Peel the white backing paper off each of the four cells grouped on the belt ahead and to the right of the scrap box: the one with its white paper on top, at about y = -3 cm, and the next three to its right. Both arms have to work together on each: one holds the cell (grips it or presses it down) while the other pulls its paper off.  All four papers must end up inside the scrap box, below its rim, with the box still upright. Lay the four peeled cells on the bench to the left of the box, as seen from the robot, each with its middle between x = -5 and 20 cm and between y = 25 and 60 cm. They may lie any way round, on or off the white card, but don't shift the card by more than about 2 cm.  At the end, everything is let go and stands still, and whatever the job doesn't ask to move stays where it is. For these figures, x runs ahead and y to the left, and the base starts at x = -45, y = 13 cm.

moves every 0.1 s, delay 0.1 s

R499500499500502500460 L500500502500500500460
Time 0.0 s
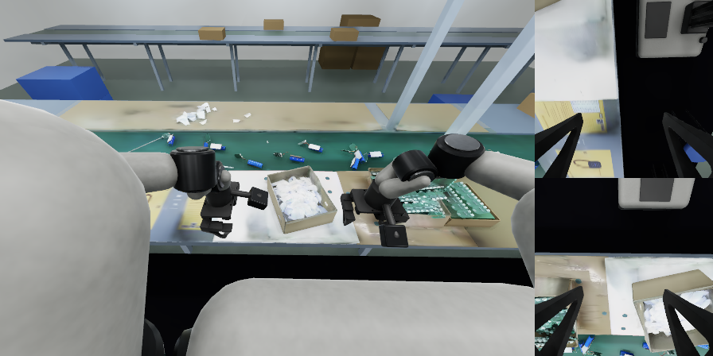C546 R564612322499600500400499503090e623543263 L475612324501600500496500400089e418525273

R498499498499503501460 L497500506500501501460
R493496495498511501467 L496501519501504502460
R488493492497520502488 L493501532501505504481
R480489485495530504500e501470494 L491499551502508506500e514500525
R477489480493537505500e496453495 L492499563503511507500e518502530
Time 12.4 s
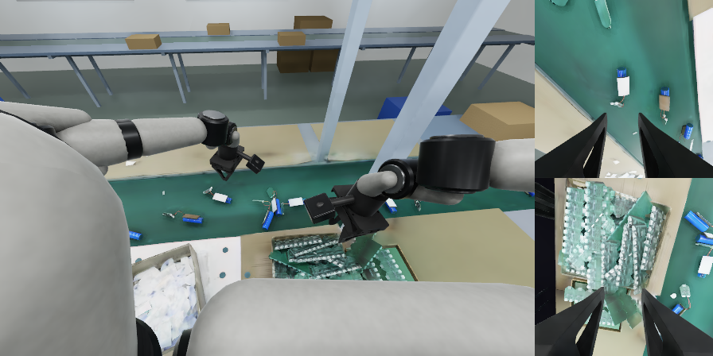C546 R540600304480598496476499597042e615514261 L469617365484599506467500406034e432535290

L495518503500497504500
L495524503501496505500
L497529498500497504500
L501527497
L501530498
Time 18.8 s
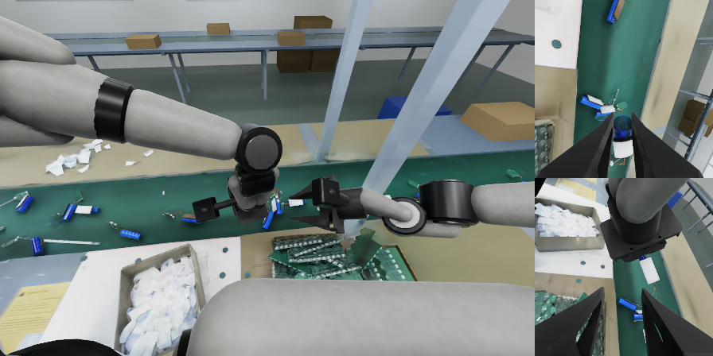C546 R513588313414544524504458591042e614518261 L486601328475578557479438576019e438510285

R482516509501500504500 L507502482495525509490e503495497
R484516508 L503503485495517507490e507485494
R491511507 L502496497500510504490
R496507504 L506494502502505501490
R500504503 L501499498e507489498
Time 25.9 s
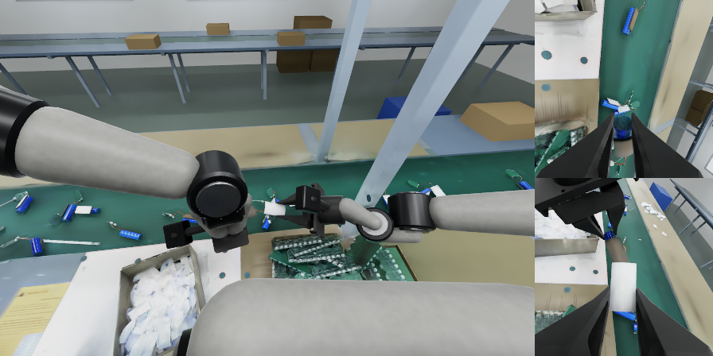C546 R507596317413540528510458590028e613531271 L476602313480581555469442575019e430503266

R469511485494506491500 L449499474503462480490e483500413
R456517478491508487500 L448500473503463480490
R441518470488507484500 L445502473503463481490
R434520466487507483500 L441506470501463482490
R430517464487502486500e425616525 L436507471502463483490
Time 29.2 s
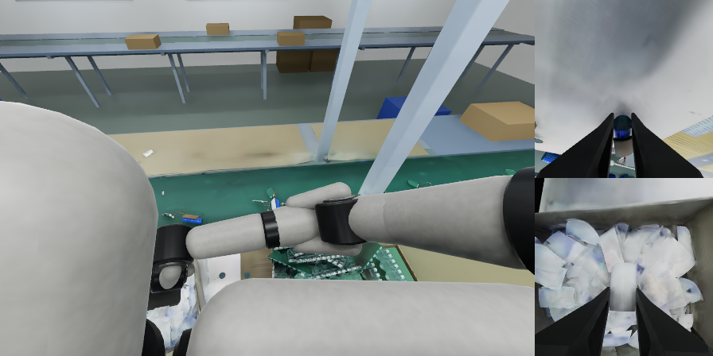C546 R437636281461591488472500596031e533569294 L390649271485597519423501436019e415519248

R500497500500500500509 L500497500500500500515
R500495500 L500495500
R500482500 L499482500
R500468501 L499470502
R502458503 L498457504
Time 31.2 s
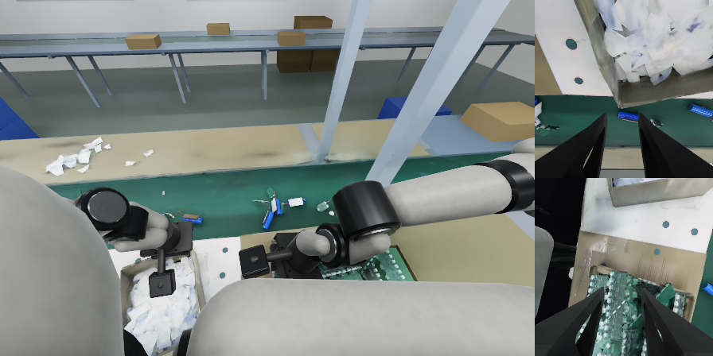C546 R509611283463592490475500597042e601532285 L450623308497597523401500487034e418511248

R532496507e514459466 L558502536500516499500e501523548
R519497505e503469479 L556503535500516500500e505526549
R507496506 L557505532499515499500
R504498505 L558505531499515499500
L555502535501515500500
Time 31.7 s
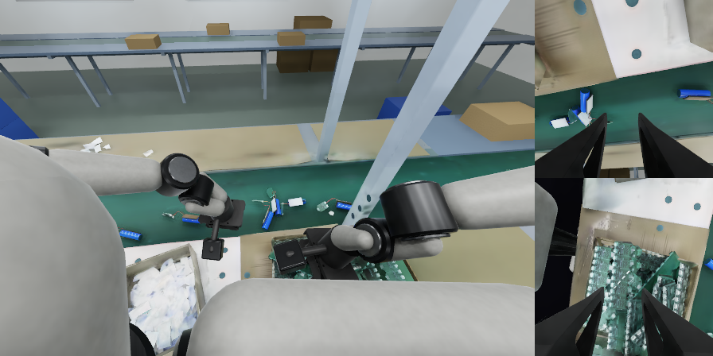C546 R521609284464593492476500597042e608517272 L478623326504597523401501513034e422521271

Re493487500 L554502532500514499500
Re491484501 L542511524499511499500
R499497505 L532517518500508500500
R499499502 L518527508500505500500
R500500501 L510532503
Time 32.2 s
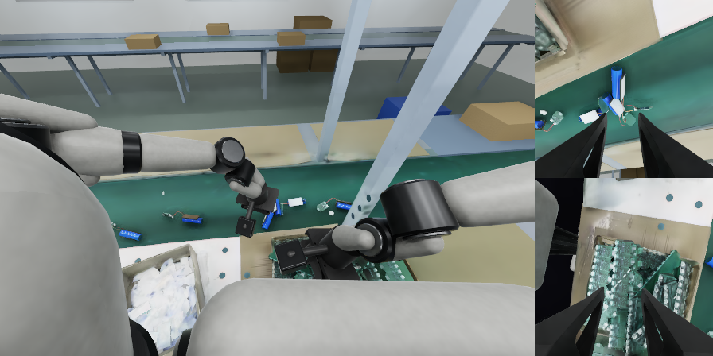C546 R521609284464593491476500597042e606513272 L498628338508597522405500532034e432531289

Re491487502 L505531501
Re489484502 L504526502
L505517500
L503510500
L502503501
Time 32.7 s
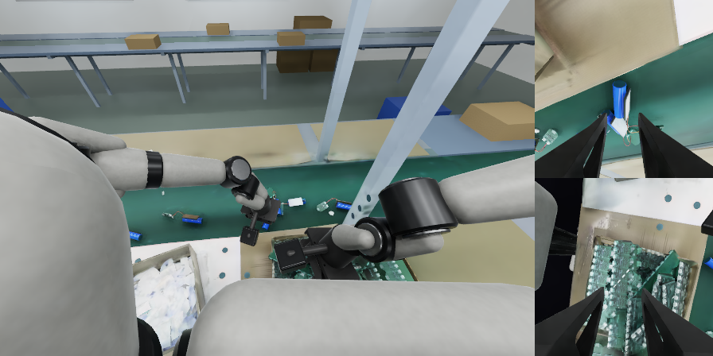C546 R521609284464593492476500597042e604510272 L499640339508597521405500533034e435540292

Re495493501 L502501502
Re495493501 L502501502
L502501502
L502501502
hold
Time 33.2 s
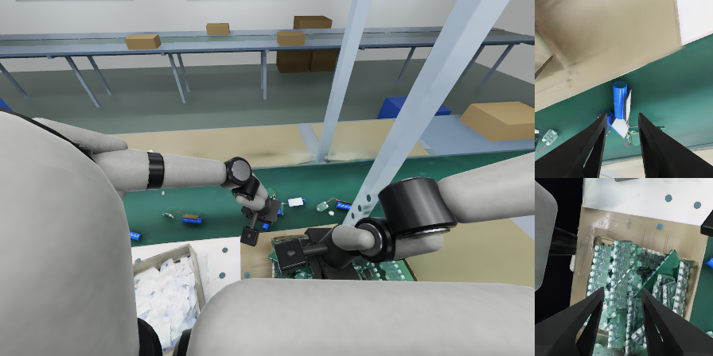C546 R521609284464593492477500597042e603509273 L500640339508597522405501533034e435540292

hold
hold
hold
hold
L500501498496500501473
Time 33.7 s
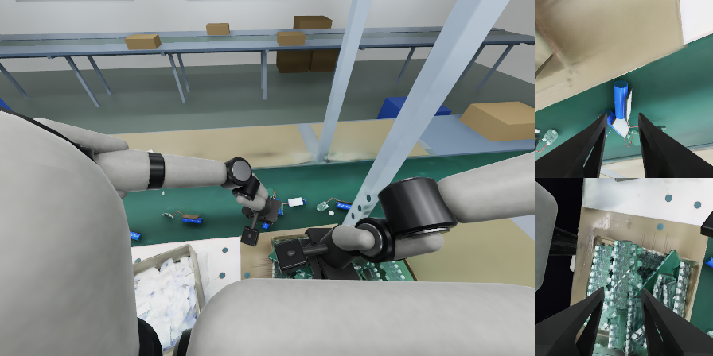C546 R521609284464593491477500597042e603508273 L500640339508597522405501533034e436541293

L499502495493500502473
L498504489482500506487
L498505486473499509500
L502509490478500507500
L506512492484501504500
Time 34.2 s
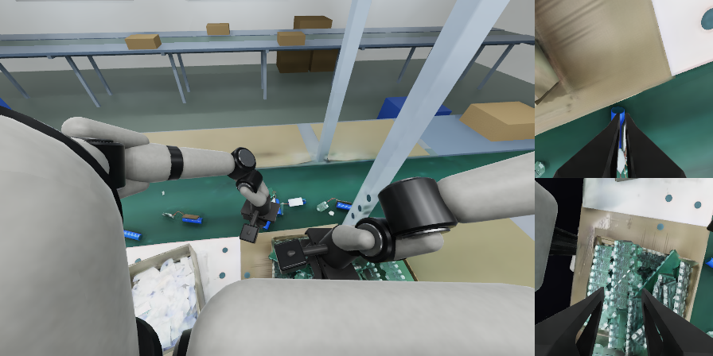C546 R521609284464593491477500597042e603508273 L497644334498600493405500531006e443543297

L504514494491501502500
L503514498
L503508499
L502504500
L502501504
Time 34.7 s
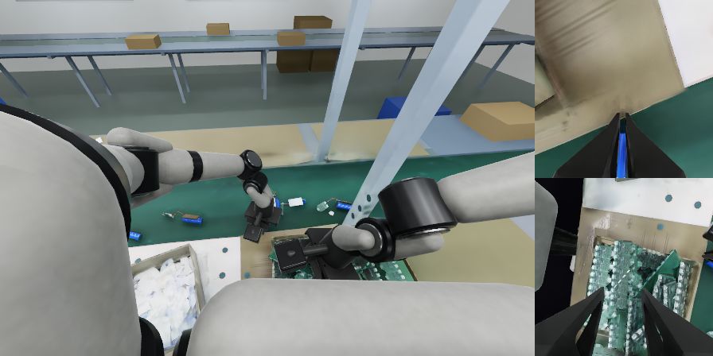C546 R521609284464593491477500597042e603508273 L498650332495598483405501532006e451549301

L502500507
L504498509
L506498510
L506498511
L505499509
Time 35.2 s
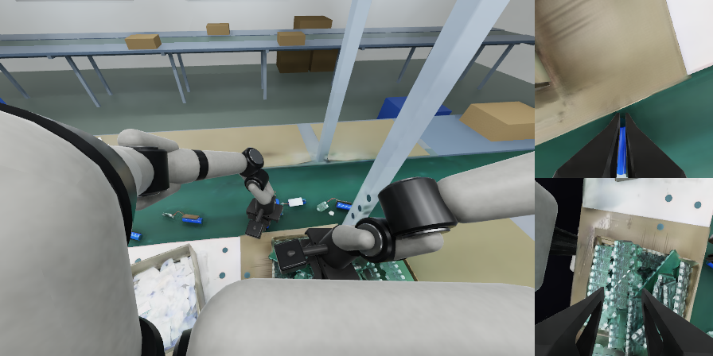C546 R521609284464593491477500597042e603508273 L499651336495598483405501531006e454550302

L503499505
L502499502
L501498501
L501498501
L501498501
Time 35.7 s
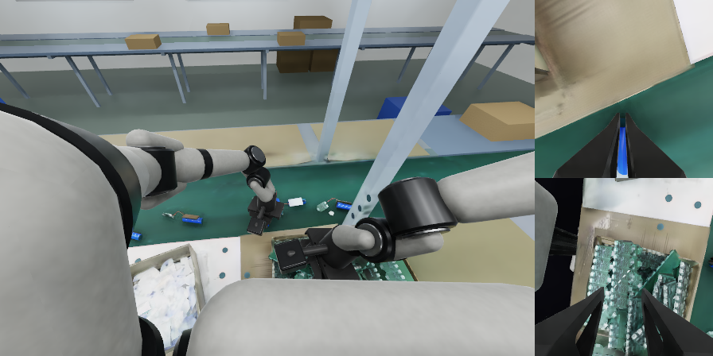C546 R521609284464593491477500597042e603508273 L500651337495598483405501532006e456551303

L501498501
hold
hold
hold
L500499500500500500529
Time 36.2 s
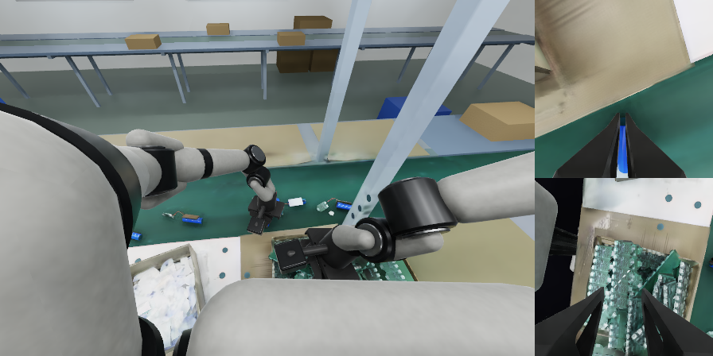C546 R521609284464593491477500597042e603508273 L500650337495598483405501532006e456551303

L500498500500500500529
L499498499500500500516
L499498498
L500499499503500499500
L499499502506500499500
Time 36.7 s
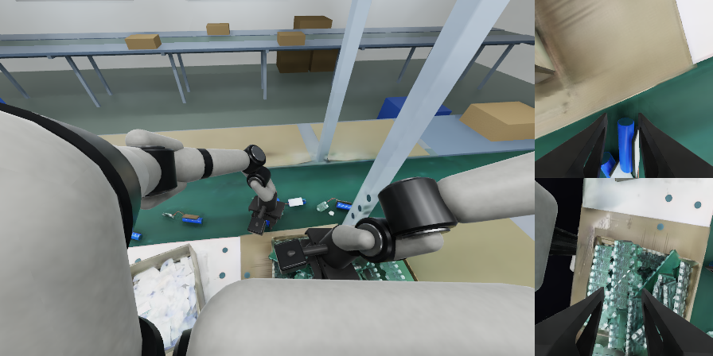C546 R521609284464593491477500597042e603508273 L501650337497598483405502532034e455551302

L496500504512500498500
L496500505516499496500
L496502503515499495500
L494504504514499496500
L496507501508499498500
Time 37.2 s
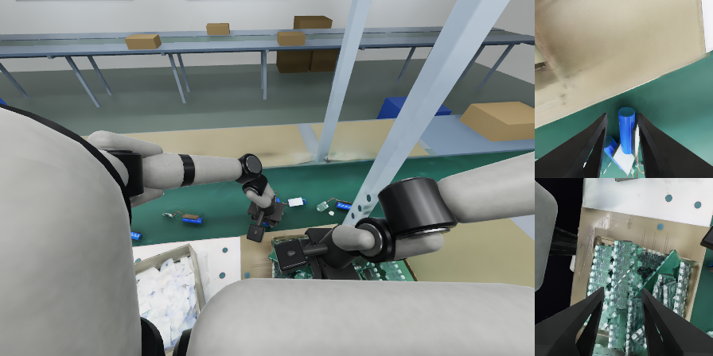C546 R521609284464593491477500597042e603508273 L502650340504600506405501532034e445549298

L497511496
L499509498
L499506499
L502503499
L501502499
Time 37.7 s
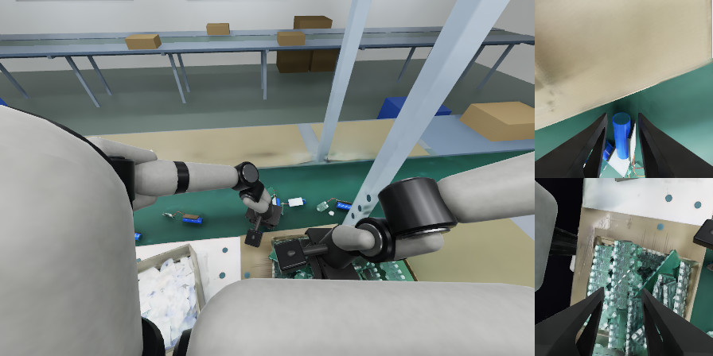C546 R521609284464593491477500597042e603508273 L501652340505599510405501532034e443550297

L500502499
hold
hold
L500502499
hold
hold
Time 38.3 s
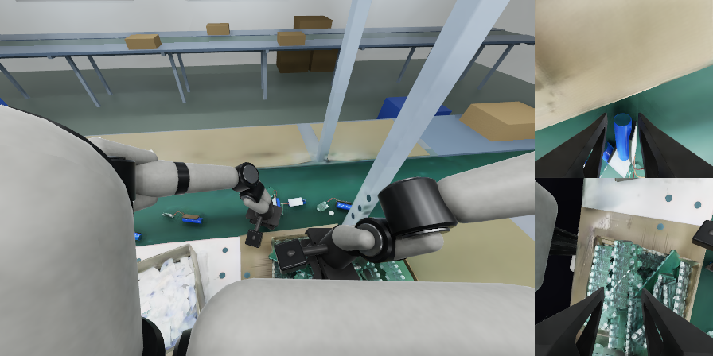C546 R521609284464593491477500597042e603508273 L501653340505599510405501531034e443550297

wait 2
L500500499501499500500
L500500498501497500500
L500500496500496500500
L498501497500496500500
L497501498
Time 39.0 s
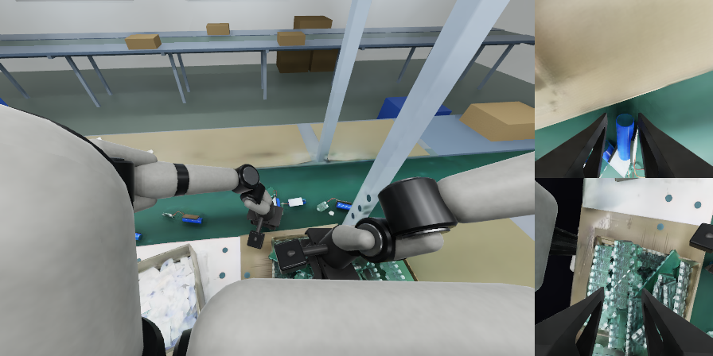C546 R521609284464593491477500597042e603508273 L501653339505599512404501528034e443550296

L498501498
hold
hold
hold
hold
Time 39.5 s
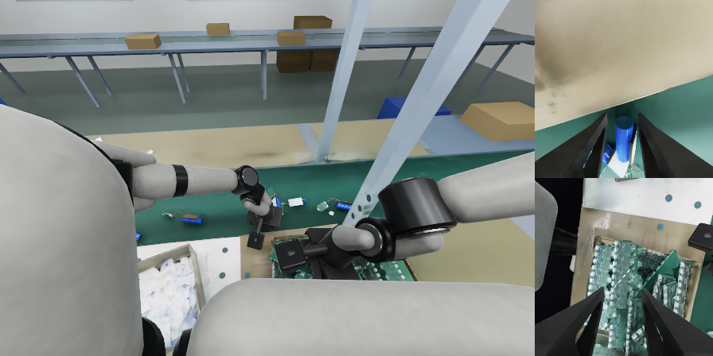C546 R521609284464593491477500597042e603508273 L501653339505599512404501527034e442550296

hold
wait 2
L500500500500500500466
L499500500500500501466
L500500500500500500481
L500500500500500500482
